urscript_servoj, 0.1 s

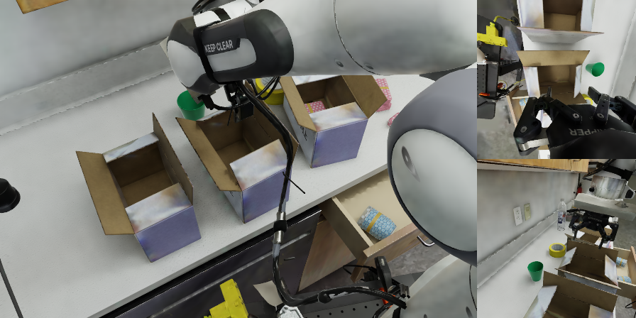R joints 30 -6 -12 -133 -2 135 91, 506 164 451, 14 4 -99, 94 32 14, 88. Camera -76 219 1060, 59 -7 -81, -17 -98 -4
servoj([0.5171, -0.1108, -0.2016, -2.3177, -0.0385, 2.3575, 1.5939])
rq_move(0)

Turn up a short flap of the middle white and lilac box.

servoj([0.4988, 0.0418, -0.2109, -2.3074, 0.0344, 2.6194, 1.5060])
